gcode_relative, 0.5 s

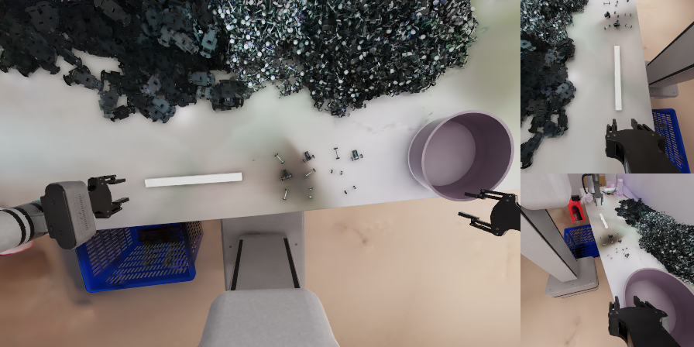R 192 -455 117, 10 54 -84, 98 -19 -1, 41. L 234 330 83, 1 -20 -98, -100 -6 0, 41. Camera 363 7 628, -17 0 -99, -2 -100 1

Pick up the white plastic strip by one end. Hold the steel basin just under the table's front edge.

T1 G91 G1 X1.9 Y-2.9 Z-16.8 A-1.1 B0.1 C0.0 S39.7
T2 G91 G1 X2.3 Y-21.8 Z-19.8 A-0.9 B-0.1 C-0.7 S39.8
